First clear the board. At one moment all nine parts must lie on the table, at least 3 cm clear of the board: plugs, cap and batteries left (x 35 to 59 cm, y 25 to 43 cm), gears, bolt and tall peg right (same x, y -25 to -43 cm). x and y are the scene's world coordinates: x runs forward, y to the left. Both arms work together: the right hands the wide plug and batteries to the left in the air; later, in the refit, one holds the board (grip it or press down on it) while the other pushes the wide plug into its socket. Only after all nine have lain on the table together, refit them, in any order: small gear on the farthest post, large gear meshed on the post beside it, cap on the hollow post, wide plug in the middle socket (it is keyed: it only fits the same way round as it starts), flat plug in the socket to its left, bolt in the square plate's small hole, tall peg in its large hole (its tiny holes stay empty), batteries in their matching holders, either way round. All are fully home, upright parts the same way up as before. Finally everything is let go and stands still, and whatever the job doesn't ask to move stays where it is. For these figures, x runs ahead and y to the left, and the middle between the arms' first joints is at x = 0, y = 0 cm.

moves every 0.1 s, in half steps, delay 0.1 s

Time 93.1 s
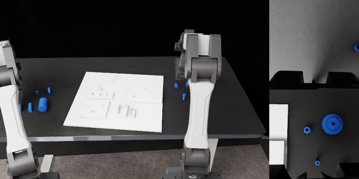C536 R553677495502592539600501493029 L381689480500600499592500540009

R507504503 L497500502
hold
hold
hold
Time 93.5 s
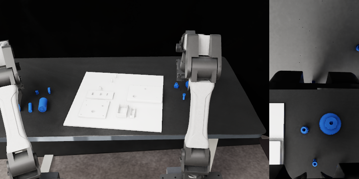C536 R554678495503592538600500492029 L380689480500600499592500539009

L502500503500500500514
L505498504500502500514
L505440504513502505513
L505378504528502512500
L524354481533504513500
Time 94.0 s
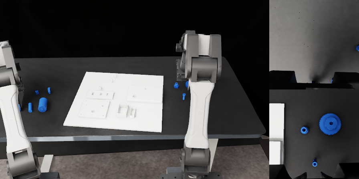C536 R554677495503592538600500492029 L380689479500600499592500539022

L538340464538506517500
L553406464539510515500
L565484475536516514500
L568538485524516510500
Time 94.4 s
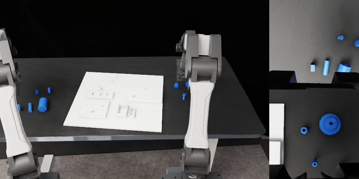C536 R554677495503592538600500492029 L383672476491597523593500538022

L562552484513514505500
L542526491513510505510
L529498492516506506510
L519474496515504504505
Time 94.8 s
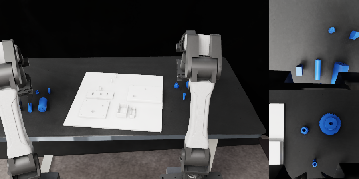C536 R554677495503592538600500492029 L391684475490595530595500531030

L514466500511504505500
L513468501509502503500
L513472501507502503500
L513472501507502503500
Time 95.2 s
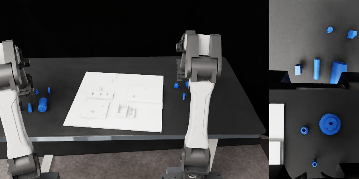C536 R554677495503592538600500492029 L392684474490594532595500531033

L513472501507502503500
L509476499507502503500
L503486498
L501498497
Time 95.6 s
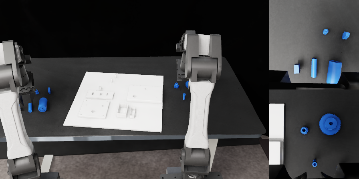C536 R554677495503592538600500492029 L393680475489593536596500529033

L501504497
L501504497
hold
hold
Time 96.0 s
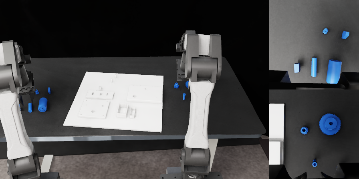C536 R554677495503592538600500492029 L393680474489593536596500529033

hold
L497514514
L492526527503498501500
R501514504 L492540537
R502528511503500501500 L490554536
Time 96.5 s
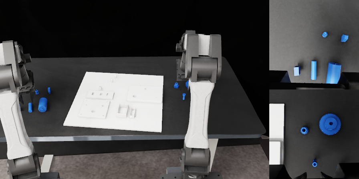C536 R554677495503592539600500492029 L393680477488591539596500529033

R504540509 L493552529493498497500
R503548498 L492538527
R500552486490500500500 L493520529
R498552479488500501500 L493514529
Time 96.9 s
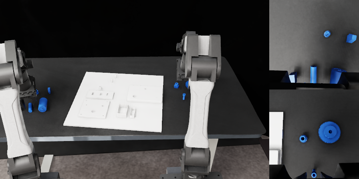C536 R555680500503590543600500492029 L392688478489593535596500529033

R498546479488500501500 L493518524500498500500
R498540479488500501500 L493522522
R498532479488500501500 L494518519
R496526481491500501500 L493510522
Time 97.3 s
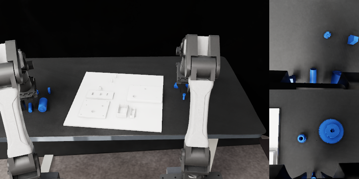C536 R555685500503591541600500492029 L392690479490593535596500529033

R498518482493500500500 L492506520
R498516482494500502500 L494506519
R498516482494500502500 L494506519
R498516482494500502500 L494506519
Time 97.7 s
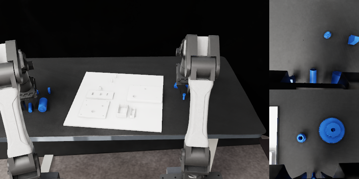C536 R555686500503591540600500492029 L392690480490593535596500529033

R498514482 L494506516
R498510487 L497502509
R498504494 L496500505
hold
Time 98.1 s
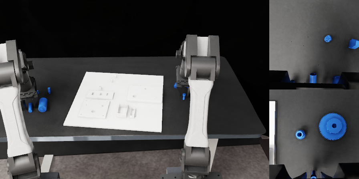C536 R555687498503592538600500492029 L392691482489593535596500529033

hold
hold
hold
L497500499500498500468
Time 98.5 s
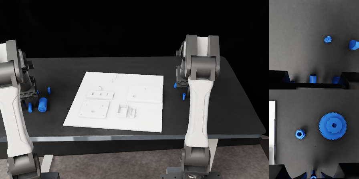C536 R555688498503592538600500492029 L392691482489593536596500529033

L497500499500498500468
L497464507509498503483
L495428513518500505489
L506406515523500506489
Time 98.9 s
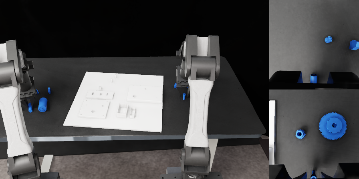C536 R555688498503592538600500492029 L392691482489593536595500530011

L515386519529500507489
L557402505521502505490
L595430491508506502490
L626468479501512497490
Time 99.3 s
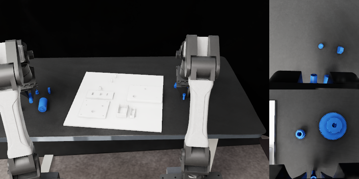C536 R555688498503592538600500492029 L396679485487588545596500529011

L636490475497514495490
L636498465495512496490
L636502458493512497490
L641498455496510498490
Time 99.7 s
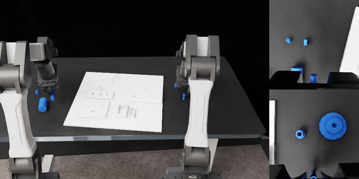C536 R555688498503592538600500492029 L420677485493589545598499518011

L642494456496510498490
L642492456496508498490
L641490462498508497490
L642488473501508497490
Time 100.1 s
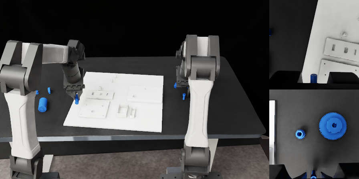C536 R555688498503592538600500492029 L446678479498590543600499507011

L645488481501508497490
L643498479498508497490
L642502478496506498490
L635502481496506498490
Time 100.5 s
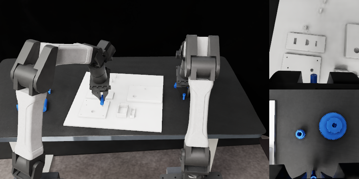C536 R555688498503592538600500492029 L472677476503590543600497497011

L628500482499506498490
L606504485508504497490
L589508488516504499490
L555514492523500499490
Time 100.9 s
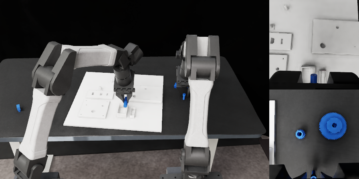C536 R555688498503592538600500492029 L494677473508589545599496490011

L530516499527498501490
L496530491515496507490
L472540480499496513490
L474528486497496509490
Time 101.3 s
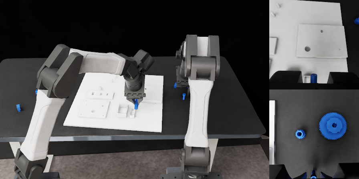C536 R555688498503592538600500492029 L503680474510583555599495489011

L480526489496498508490
L479528487495498506490
L481526486493498507490
L480528485493498507490
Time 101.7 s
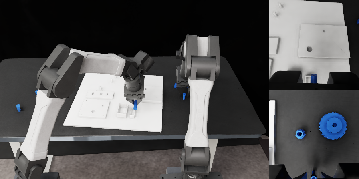C536 R555688498503592538600500492029 L502680474509582556599496490011

L480526485493500507490
L480526485493500507490
L480526485493500507490
L484522487495500506490
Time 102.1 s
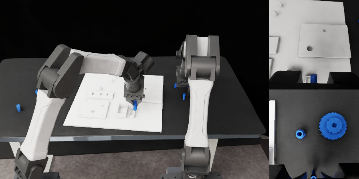C536 R555688498503592538600500492029 L502681474508583556599497490011

L487514492
L492508496
L496504498
hold
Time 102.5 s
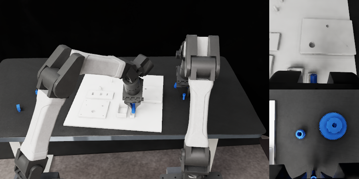C536 R555688498503592538600500492029 L500683472507584554599498490011

hold
L493500500
L489498502
L492496503
L498492504
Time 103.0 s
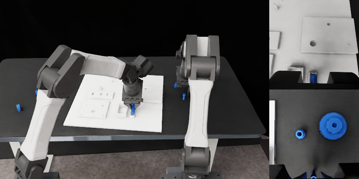C536 R555688498503592538600500492029 L500684472506584554600499490011

L499490503
L499490503
L499490503
L498490504
L499490503
L499490503
L499490503
L499490503
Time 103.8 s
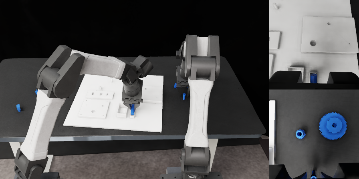C536 R555688498503592538600500492029 L499684472506584553599500490011

L501492502
L501490502
L503492501
L504490502
L503492501
L504492502
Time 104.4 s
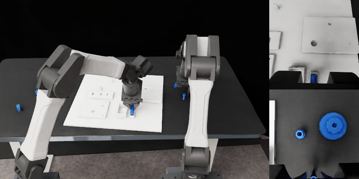C536 R555688498503592538600500492029 L499684472506584553599500490011

L503494501
L503496501
hold
hold
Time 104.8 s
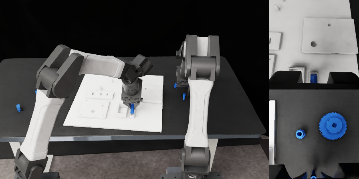C536 R555688498503592538600500492029 L499684472506584554599499490011

hold
L504504499498500501490
L505510497
L506512498
L503514498498500504490
L503518498
L503520498
L503522498
L502526496496500505490
L501526497496500505490
L501524497496500505490
L502526496496500505490
L502526496496500505490
L502524496496500505490
L501526497496500505490
L501524497496500505490
L502522499
L502514499
L501504502
L501498504
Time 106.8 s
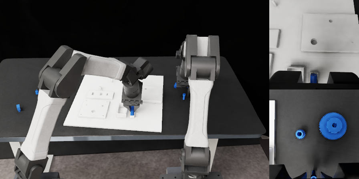C536 R555688498503592538600500492029 L499687471505585552599500490011

hold
L499498503
L499498503
L499498503
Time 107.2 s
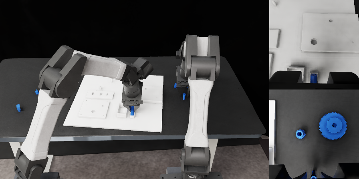C536 R555688498503592538600500492029 L499687472505585552599501490011

hold
L499498503
L499498503
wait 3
L500498500
L502498499
L501498497
L499498496
L499498496
L498500494
L500500493
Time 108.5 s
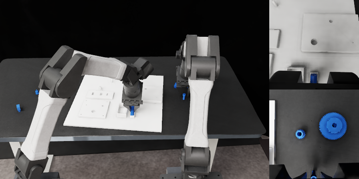C536 R555688498503592538600500492029 L499687472504585552599501490011

L498500494
L497502495493500500490
L496504498488500501490
L496504498484500501490
L501508497480502499490
L501508497477502499490
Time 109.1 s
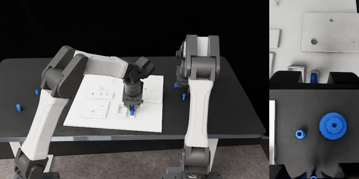C536 R555688498503592538600500492029 L499686471502587549599504490011

L501508497476500497490
L501508497479500495490
L502508499481500494490
L502506499484502494490
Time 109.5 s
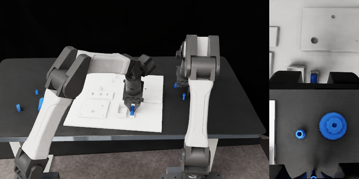C536 R555688498503592538600500492029 L499687471500591541599504490011

L502506499489502495490
L501504497492502496490
L501504497492502496490
L502504496492502496490
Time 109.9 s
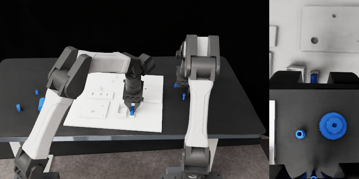C536 R555688498503592538600500492029 L499687471500592539599504490011

L501504497495502496490
L501504497
L501504497
L501504497
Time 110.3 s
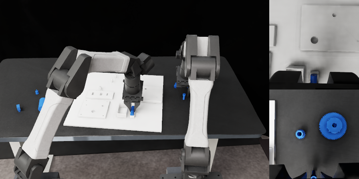C536 R555688498503592538600500492029 L499687471502593537599502490011

L501504497
L501504497
L501504497
L501504497
L501504497
L501504497
L501504497
L501504497
L501504497
L499504498
L499504498
L501504497
L499502498
L499504498
L499502498
L499502498
R498500501500500500471 L499504498500500500514
R497500499500498500471 L499502498500498500510
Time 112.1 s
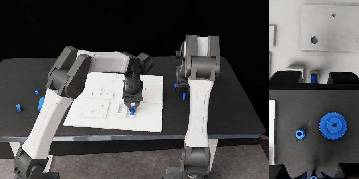C536 R555688498503592538600500492021 L499687471502593537599502490011

R497500499500498500486 L498504497498498501509
R497500499499498498492 L502504496
R497500499500500500492 L502504496
R497500499500500500492 L501502497
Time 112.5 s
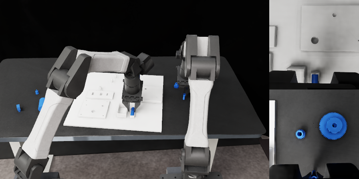C536 R555688498503593538600501492009 L498687472502593537599503489020

R496462505511498498492 L503450501508498490500
R496424512521498498492 L506396505516498482500
R482412510522496497492 L490374500520500479500
R468412507522492497492 L474350498524500479500
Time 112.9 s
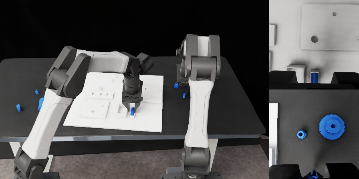C536 R555683498503591542600501492009 L498686470503593537599501489020

R429450493509484499492 L429376505520498484500
R397484481499474498492 L388418514515494490500
R367502472494468499492 L354460517506492498500
R356504467496464498492 L343480515503492505500
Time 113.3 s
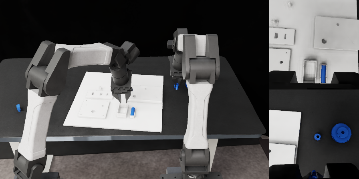C536 R543675498498588547600501503009 L487674470508591542600494494020

R351498466499464498492 L348478512505496504530
R347492467502464499492 L353468511508498502530
R347490467502464499492 L359464517508498502516
R348488469502464499492 L364468518508498502500
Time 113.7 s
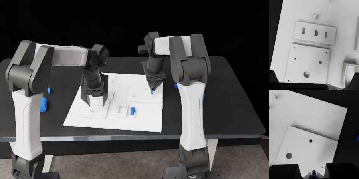C536 R516677492487590543596501527009 L460679471501593537600497504052

R346488477502464499492 L366472517508498502500
R340488489503462501492 L363470512507496503500
R348492476502462499492 L363464512509498503500
R360496458499462498492 L361462513511500505500
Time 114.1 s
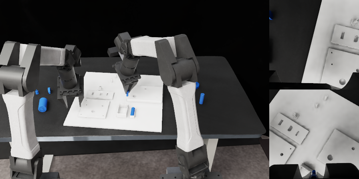C536 R490674485477589538587501549009 L437682472497594533599498513050

R382504479512472507492 L371462510511502505500
R396514511526480516492 L383462512512504507500
R432526517528488520492 L406464511512506507500
R477548494518492512492 L421466513509506506500
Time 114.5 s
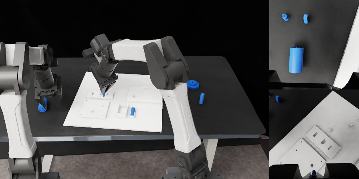C536 R468672483463582544578501563009 L416682472495595532598499519050

R502548482506496501492 L441470513509506506500
R502524489 L455472516509506506500
R496500501506496501492 L471472518509508506500
R495500503504496499492 L482470520511506505500
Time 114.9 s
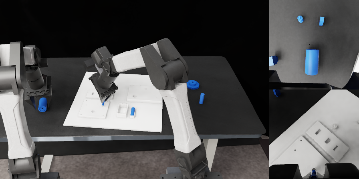C536 R468682481462581545577501563009 L408682472494595532598499519050

L485468520511506505500
L486468519511504505500
R496498501 L486470519511504505500
R496500501 L486470519509504506500
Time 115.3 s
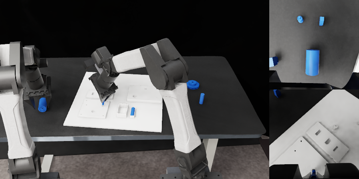C536 R468682482462581545577501564009 L408682472495595532598499518050

L488470518511502505500
L490472517509502503500
L492478510507500503500
L496480508
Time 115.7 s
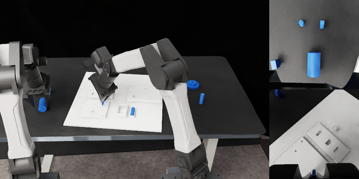C536 R467682482461580545576500565009 L406681473494594534599500516050

L499484506
L501488502
L500490500
L502494499
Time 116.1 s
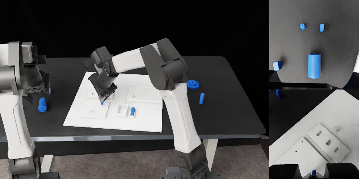C536 R467682482461580545576500565009 L406679474494593536599500516050

hold
hold
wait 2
L501512516
L500522532503502501500
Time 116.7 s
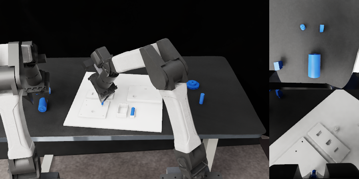C536 R467682482461580545576500565009 L406678475494593537599500516050

R504504502 L496536544
R506508505500502500492 L494556548
R508510504 L497566531492500498500
R508512504499502498492 L499564520492500498500
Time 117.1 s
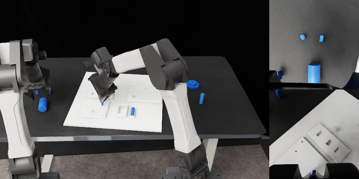C536 R467682482461580545576500565009 L405680482493591541599500516050

R507512503496502498492 L500556510492500498500
R506512501 L500554507489500498500
R504512502 L501546504490500500500
R504512502 L501538502492500498500
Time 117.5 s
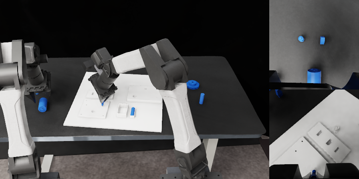C536 R467683481461580545576500565009 L404684484494592539599500516050

R505512504 L502532499494500499500
R505512504 L502530499494500499500
R505512504 L502532499494500499500
R504512502 L502532499494500499500
R503510501 L502528496492500498500
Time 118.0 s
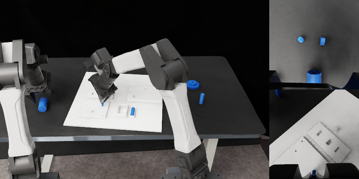C536 R467683481461580545576500565009 L404686484494592539599500516050

R501506502 L503520493494500499500
R501504502 L501510497
R501504502
R501504502
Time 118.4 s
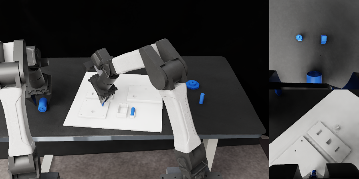C536 R467683481461581545576500565009 L404688484494593537599500516050

R501504502
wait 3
L502502496
L502502496
L501502497
L499502496
L499502496
L502502496
L502502496
hold
hold
